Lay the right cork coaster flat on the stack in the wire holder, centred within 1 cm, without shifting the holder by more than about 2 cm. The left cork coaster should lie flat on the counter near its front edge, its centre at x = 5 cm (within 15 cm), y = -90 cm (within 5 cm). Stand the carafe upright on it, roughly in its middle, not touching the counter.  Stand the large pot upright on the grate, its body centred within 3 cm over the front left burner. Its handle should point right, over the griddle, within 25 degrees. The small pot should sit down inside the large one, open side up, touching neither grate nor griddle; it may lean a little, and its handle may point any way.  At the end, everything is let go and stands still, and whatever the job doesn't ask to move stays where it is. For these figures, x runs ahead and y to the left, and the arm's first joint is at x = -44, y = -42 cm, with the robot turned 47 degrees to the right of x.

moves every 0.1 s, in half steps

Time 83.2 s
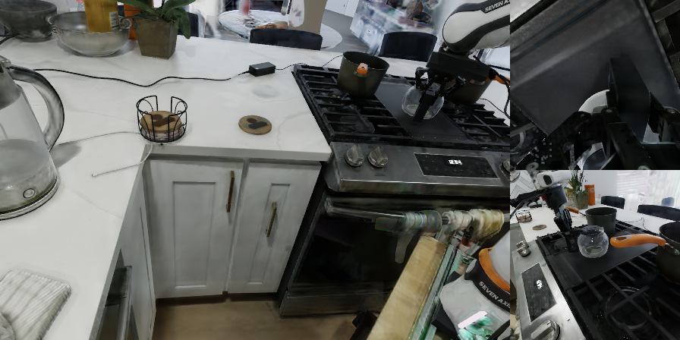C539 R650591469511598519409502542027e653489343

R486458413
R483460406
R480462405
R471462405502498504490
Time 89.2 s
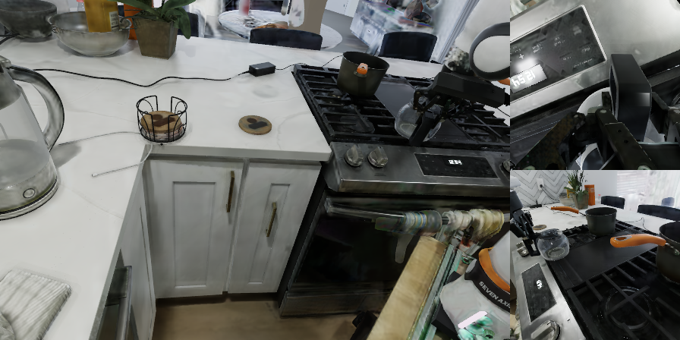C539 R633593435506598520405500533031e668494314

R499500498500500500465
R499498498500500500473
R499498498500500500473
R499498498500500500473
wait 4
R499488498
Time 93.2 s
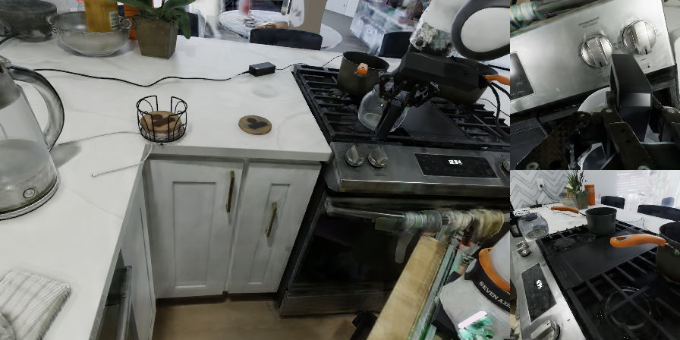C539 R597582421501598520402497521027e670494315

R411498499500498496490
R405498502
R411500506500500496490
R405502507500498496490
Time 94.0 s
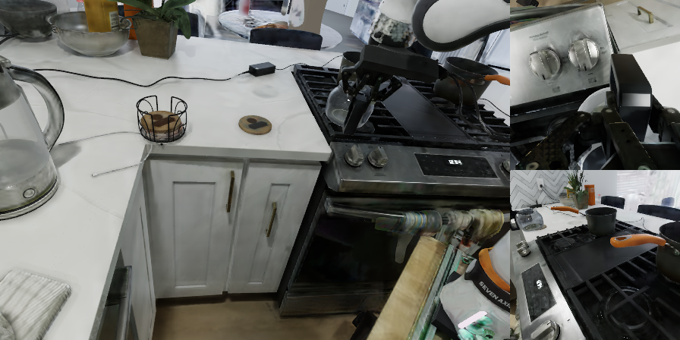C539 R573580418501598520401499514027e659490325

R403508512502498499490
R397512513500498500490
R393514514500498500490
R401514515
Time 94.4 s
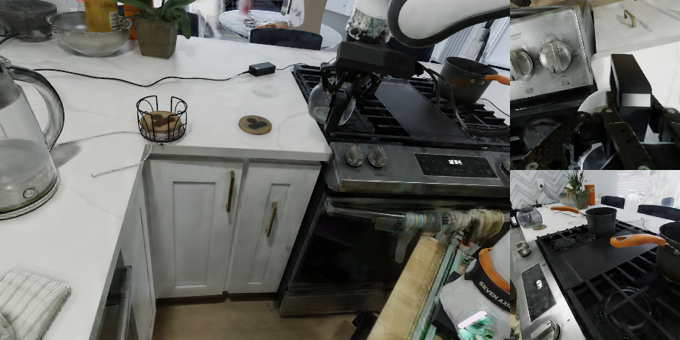C539 R561581418501598520401499510027e651489330

R395516518502498499490
R391520518502498499490
R397520517500498500490
R393524519500498500490
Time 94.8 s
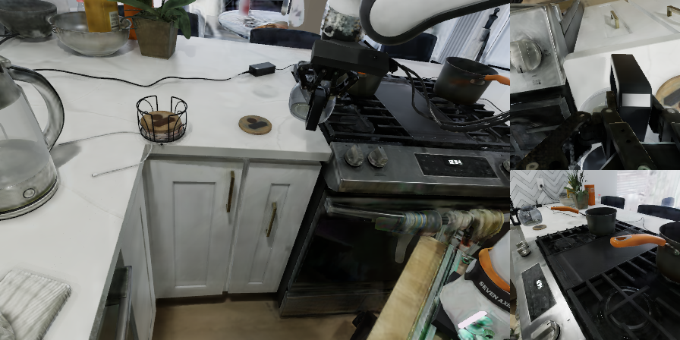C539 R549581419501598520400499507027e643489336

R391526523500498500490
R399526521501498502490
R395530523
R393534523
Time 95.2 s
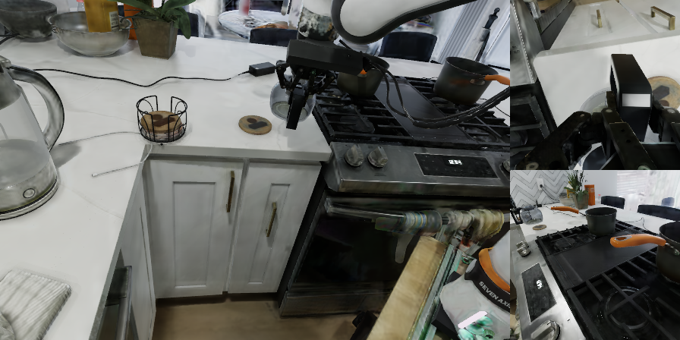C539 R536583421500598520400499504027e633490342

R400534523
R399540525
R404542527
R419538526
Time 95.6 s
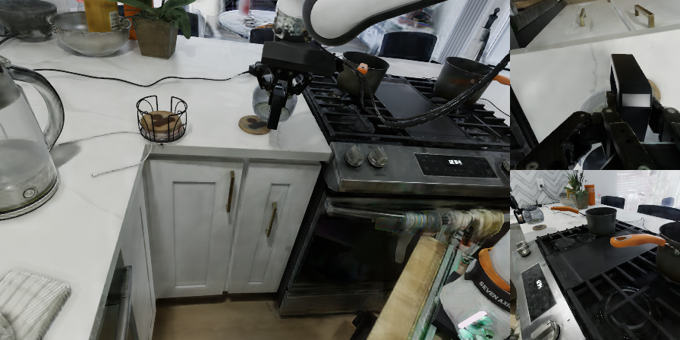C539 R525587423500598520400499504027e624493348

R430540525
R440538523
R451534518
R461536512
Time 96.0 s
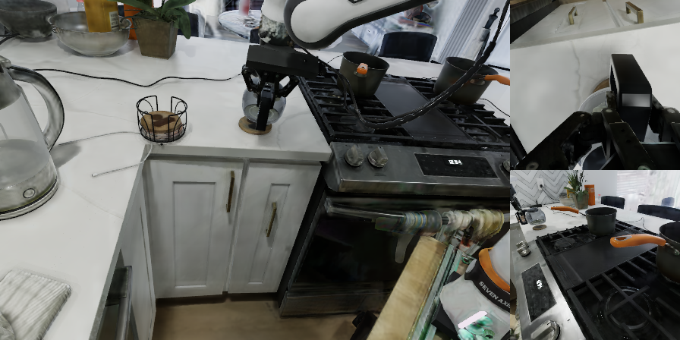C539 R519590426500598519400499504027e618495351

R470538508
R478538506
R480532505
R482530504
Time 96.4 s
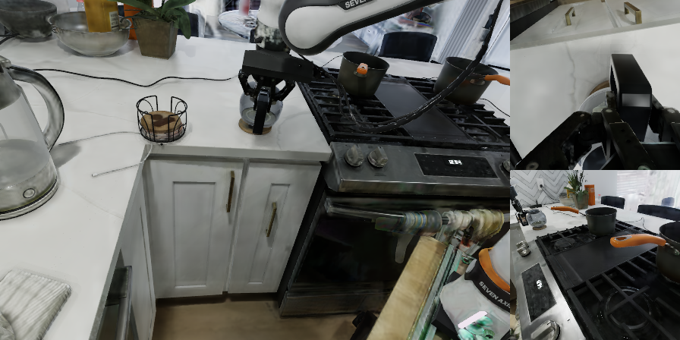C539 R518593426500598519400499504027e617496353

R484532503
R486534503
R486536503
R487532502
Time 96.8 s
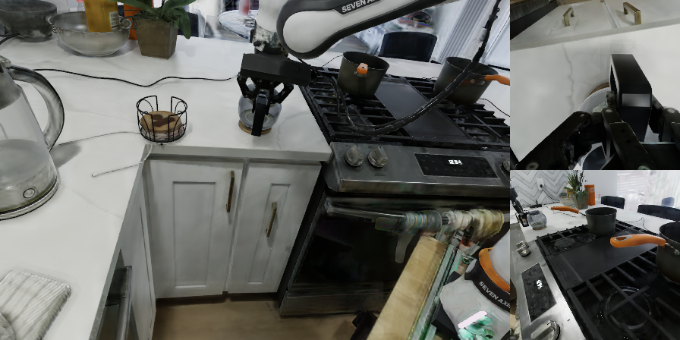C539 R517595426500598518400499504027e616497353

R490526503
R490522503
R492520502
R492520502
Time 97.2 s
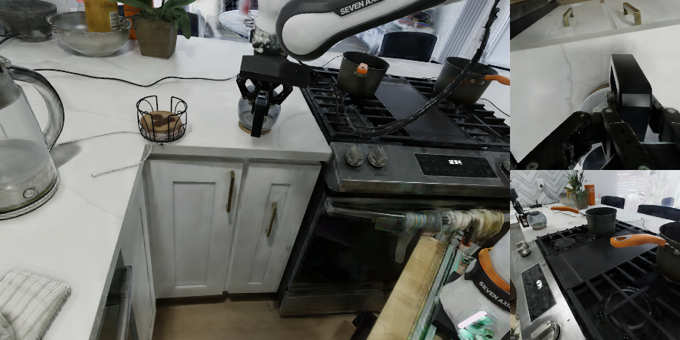C539 R517596426500598518400499505027e615497354

R492520502
R494518501
R496514500
R498508501
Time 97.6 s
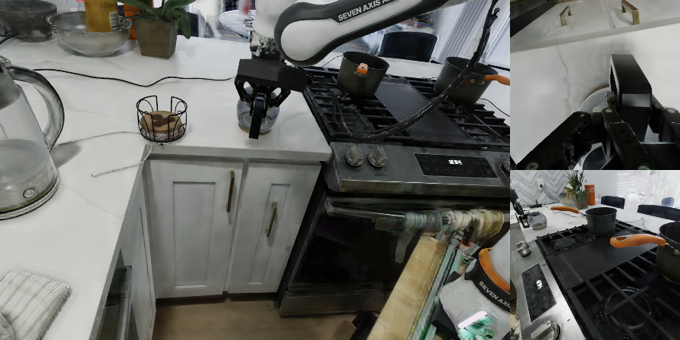C539 R516597426500598520400499506027e615498354

R500506500
R500506500
R500506500
R500506500
R500506500
R500506500
R500506500
R500506500499498498532
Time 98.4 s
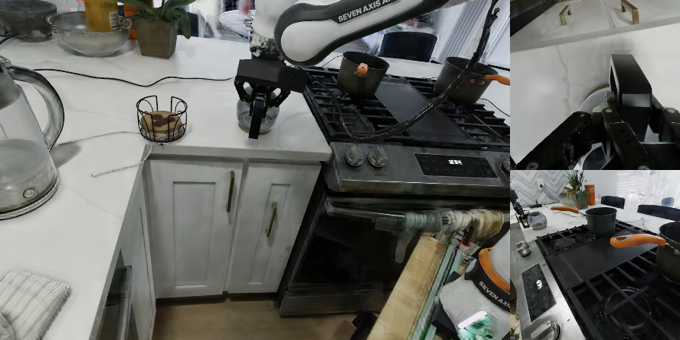C539 R516598426500598520400499506027e614498354

R500506500499498498532
R500506500499498498532
R501500502500500500525
R502466499500500500516
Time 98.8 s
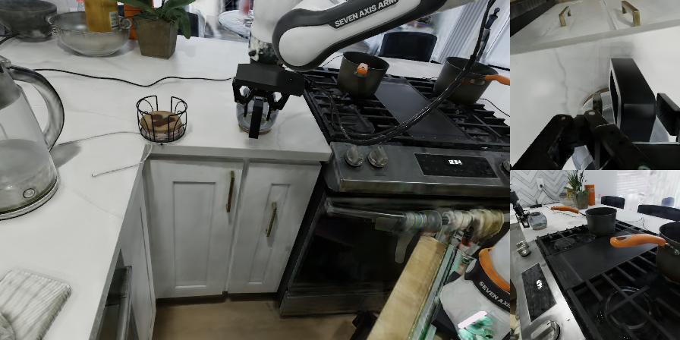C539 R515600426500598520400499505055e614498354

R504436498500500500508
R505412497
R512396492
R536392505501500497500
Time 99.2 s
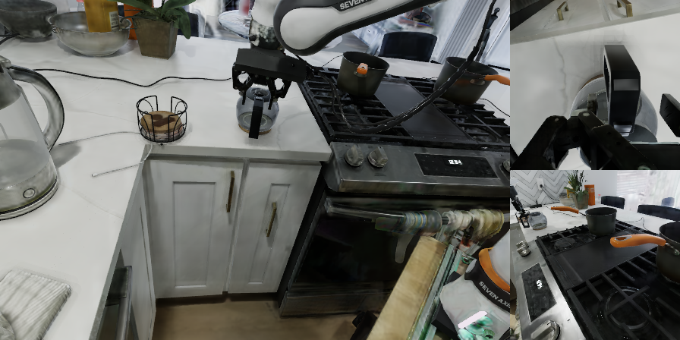C539 R515590428499598522400498506059e616497353

R555394517503500496500
R576410532506502495500
R586424543508504494500
R585442541510504493500
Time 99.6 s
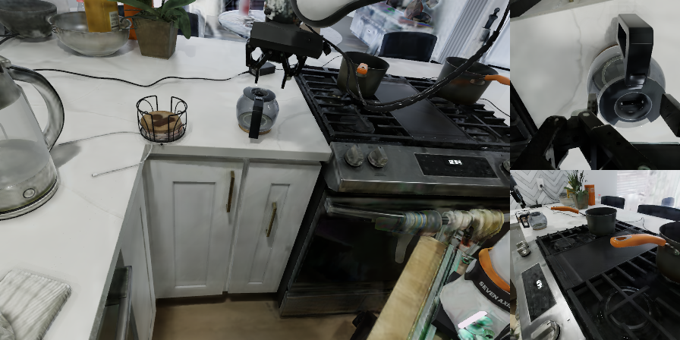C539 R522578434500597526400498508059e621494351

R588454539510504493500
R592460537513504494500
R587462533511504495500
R588462535512504497500
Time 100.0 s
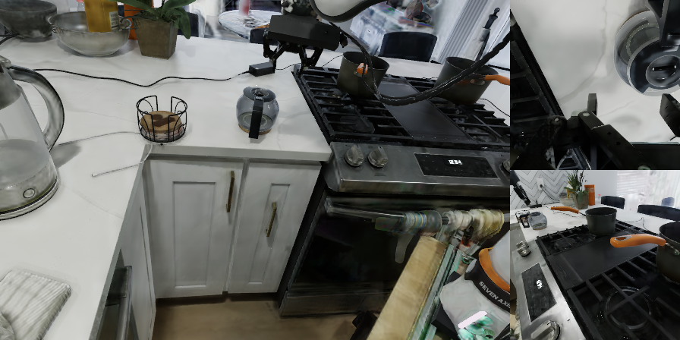C539 R533573442504595532401500511059e626493349

R588462539513504496500
R583466537513504498500
R586468540513504498500
R587468542514504497500
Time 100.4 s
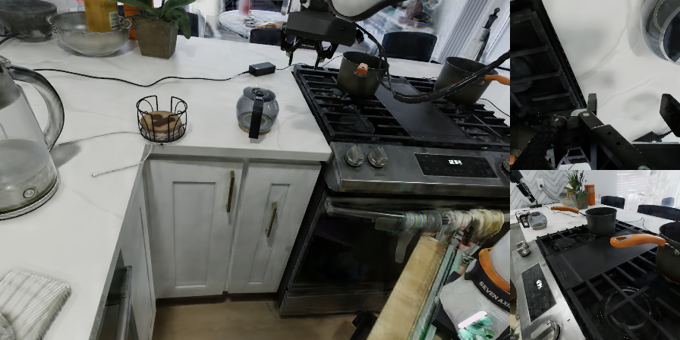C539 R543569450507592539401501514059e630491347

R584470539513504498500
R584470539513504498500
R585470541515506499500
R581472538515504499500
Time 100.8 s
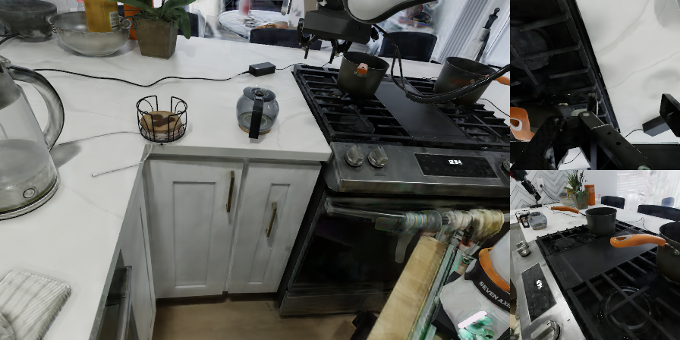C539 R554566458509589545401502516059e634490346

R584474539515506499500
R585474541513506500500
R581474538513508500500
R583474542513508500500
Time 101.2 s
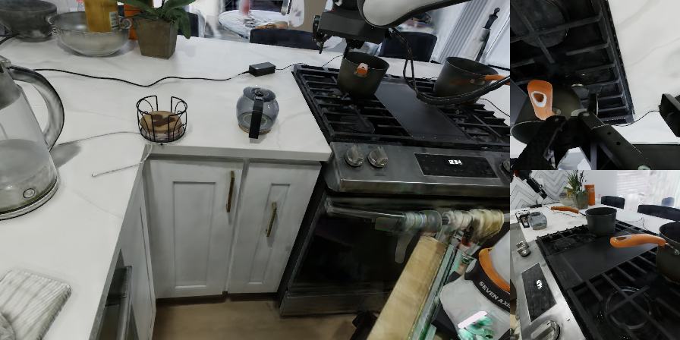C539 R565564466512585551402502519059e637490345

R586476543515508499500
R579478539513506500500
R582478540513506500500
R584478544515508499500
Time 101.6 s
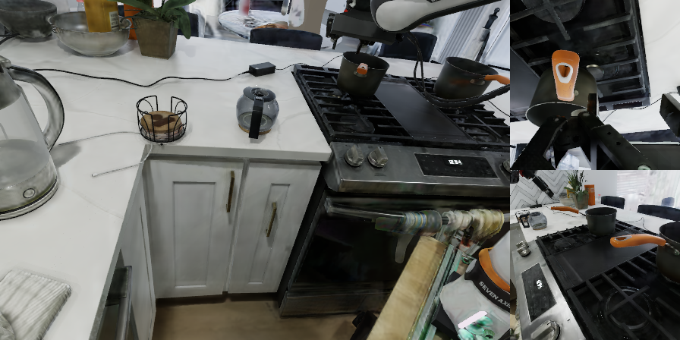C539 R576562474515581557402502522059e639489344

R580478541515508499500
R583482542515508499500
R580482541513506500500
R577484538513506500500
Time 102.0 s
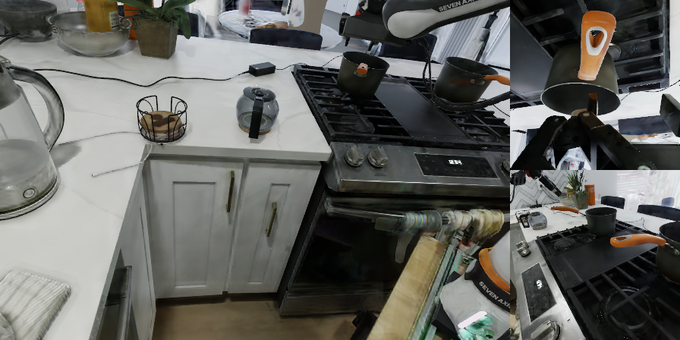C539 R587560482518576562403502525059e641489344

R559484525510506502500
R550486520508504503500
R544488516505504502500
R543488515505504502500
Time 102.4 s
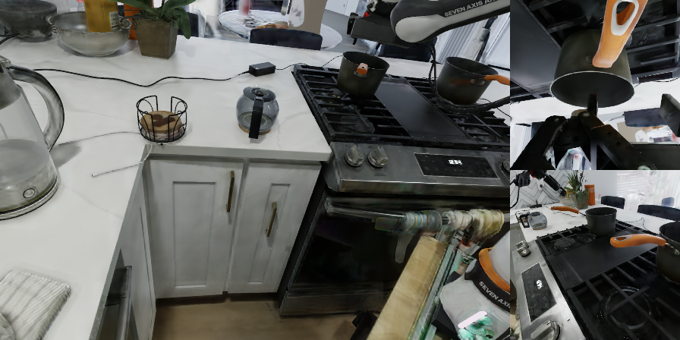C539 R593560486519574565404501526059e642489345

R540490514
R536490514
R530492512
R528492511
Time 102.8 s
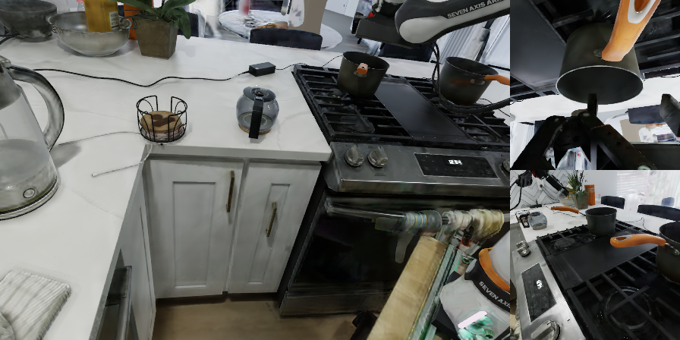C539 R597560488519573565404500528059e642489345

R528492511503502501500
R529492513
R526494512
R521494510
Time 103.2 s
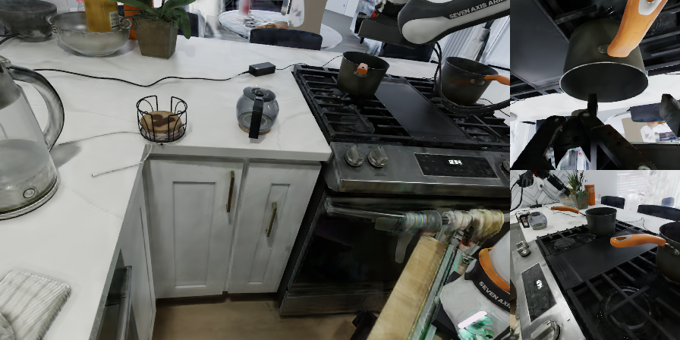C539 R599559490519573566404500528059e643489345

R516494505
R513494505
R512494505
R513494505
R511494504
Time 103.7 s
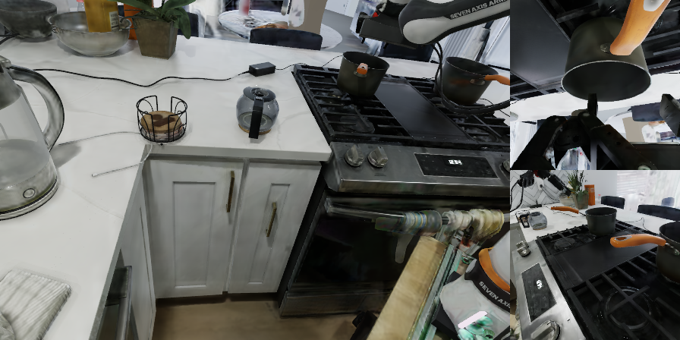C539 R600559490519573566404500529059e643489345

R508496503
R503496501
R502496499
R499496498
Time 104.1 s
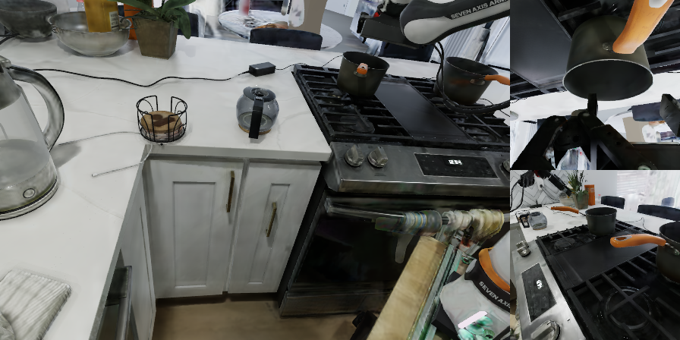C539 R601559491519573566404500528059e643489345

R499496498
R499496498
R499496498
R499496498
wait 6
R498530505501506497500
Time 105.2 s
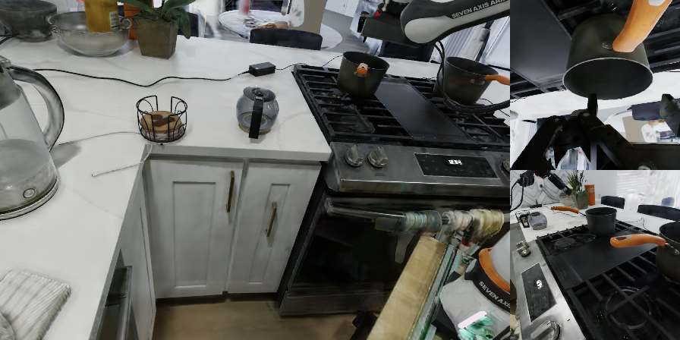C539 R601559491519572566404500528059e643489345

R496558511501512497500
R495580516500518500500
R495576516498516501500
R496570515498512501500
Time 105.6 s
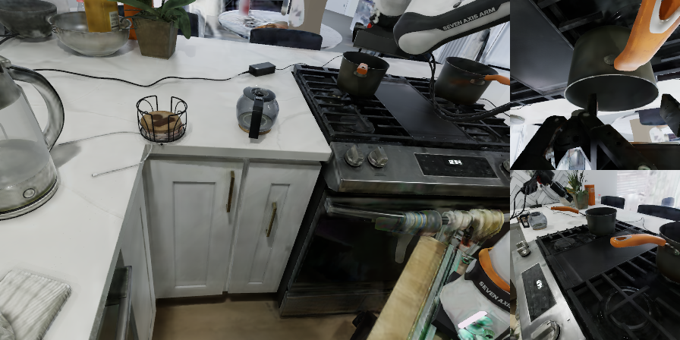C539 R601567491523573565406501533059e640490348

R498558514501508502500
R497548513503506501500
R496544511
R498542510
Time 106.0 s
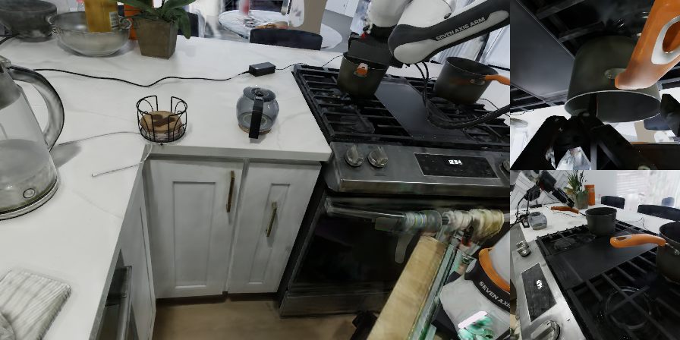C539 R600573492525572564406502535059e638491351

R499538507
R499534507
R499532507
R499532507
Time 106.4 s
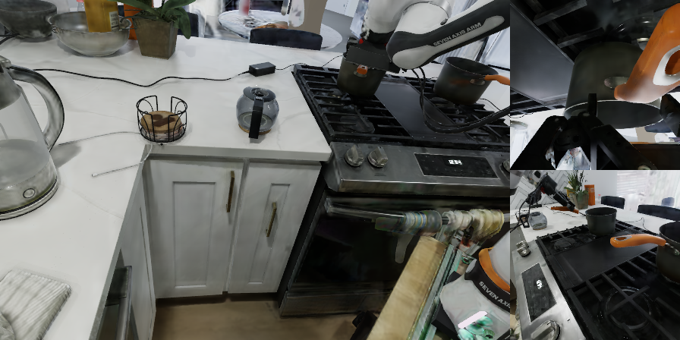C539 R600576492526572564406502535059e637491353

R500532504
R500528504
R500522504
R500516504
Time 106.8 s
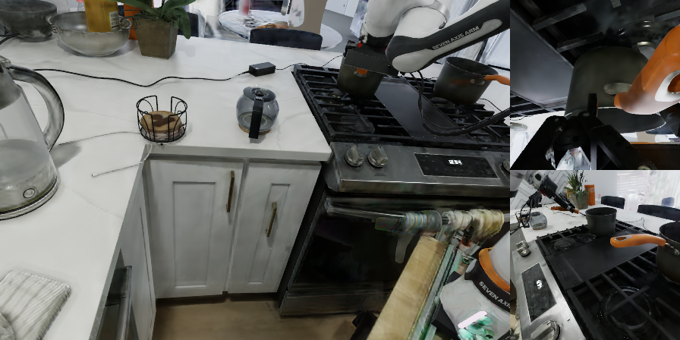C539 R600579492526572564406502535059e637492354

R501514506
R501514506
R500512504
R499508503
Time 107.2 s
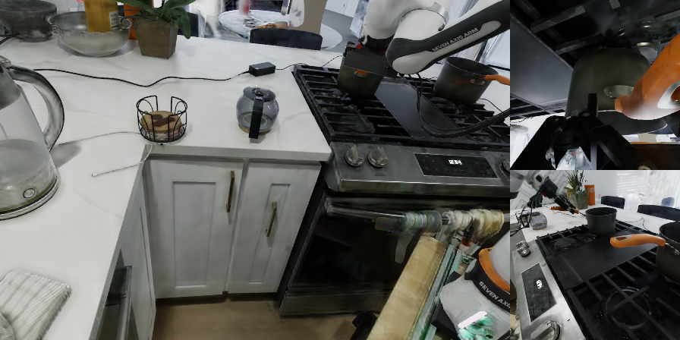C539 R600580493525572564407501536059e636492354

R498504501
hold
hold
hold
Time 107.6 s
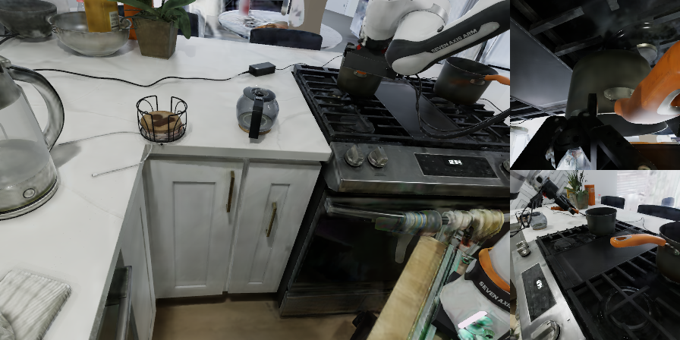C539 R600581493525572564407501536059e636492355

R500498500500500500460
R500498500500500500460
R500498500500500500460
R500498500500500500460
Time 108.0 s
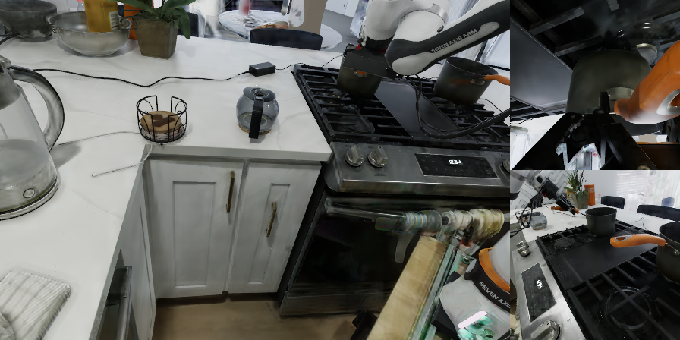C539 R600581493525572564407501536035e636492355

R500498500500500500461
R500498500500500500470
R501498502500500500473
R501498502500500500473
R501498502500500500473
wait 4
R501490502505500497490
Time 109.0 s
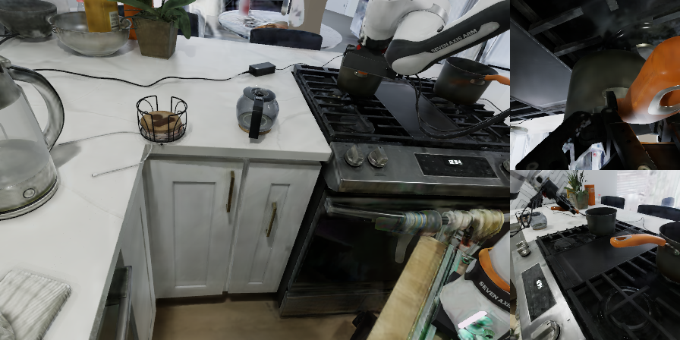C539 R600580493525572565407500536027e636492355

R502482504510500497490
R502474504515500495490
R502468504517500494490
R505444502513500496490
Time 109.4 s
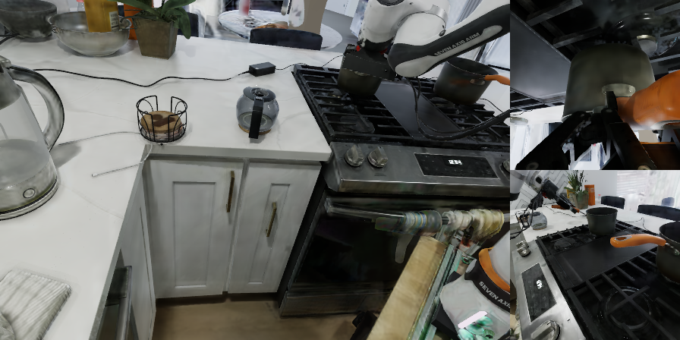C539 R600579494526568568406501535027e636492354

R511420499508500498490
R529388499506504499490
R547364501504506498490
R569356504503510496490
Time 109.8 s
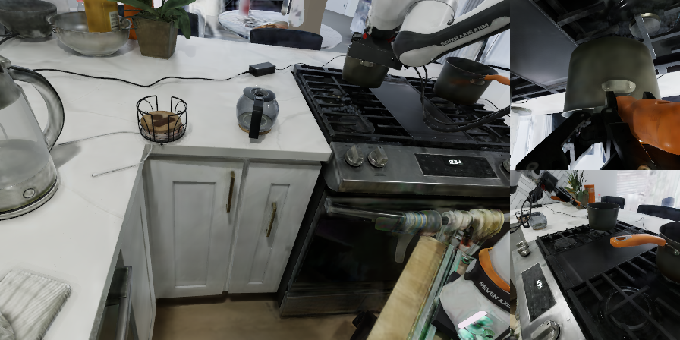C539 R604568496528566570407500537027e639491351

R582360509501514497490
R595376511501516497490
R601390515499516498490
R596410515499516498490
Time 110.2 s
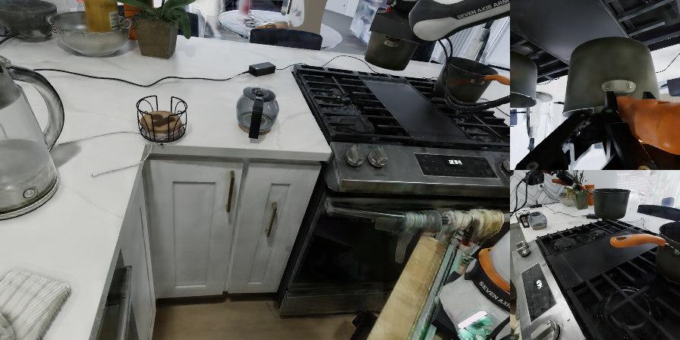C539 R619552498534565568411500545027e643490347

R592424515497514499490
R578436513497512499490
R576442514497510499490
R576444514499510498490
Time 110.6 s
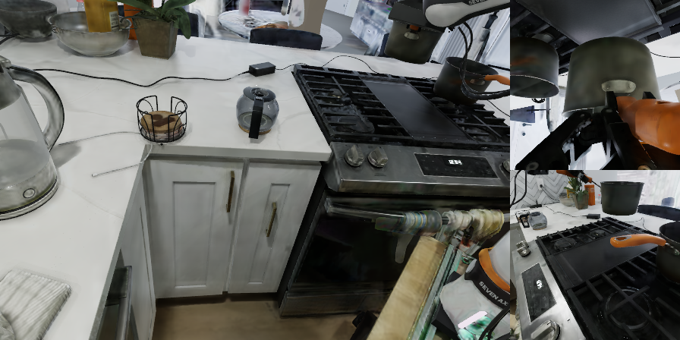C539 R632545501539565565415500552027e644490347

R572446516500510500490
R577450516500512500490
R579452519497512499490
R575456521497510499490
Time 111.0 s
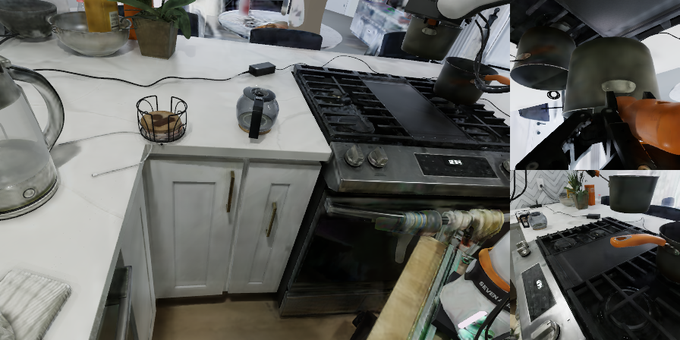C539 R645540503543565562418500558027e645490347

R577460525499510498490
R579464530499512498490
R575468530499512498490
R578472533499512498490
